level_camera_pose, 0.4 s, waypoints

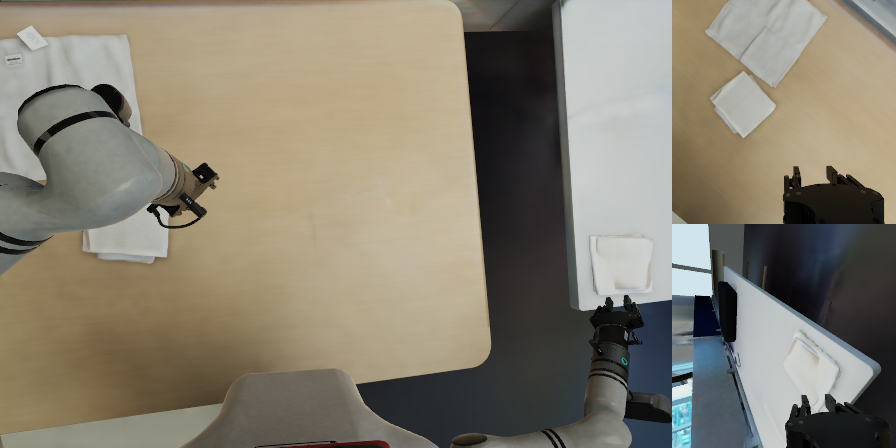R 704 709 -160, 64 52 57, -45 85 -28, 29. L -143 597 56, -1 100 0, 71 1 71, 44. Camera 855, 13 99 2, 99 -13 0
R676677210564552557455585472029 L464649264499600500571501571044

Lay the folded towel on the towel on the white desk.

R669669203563553556454584471029 L464649264499600500570501571045
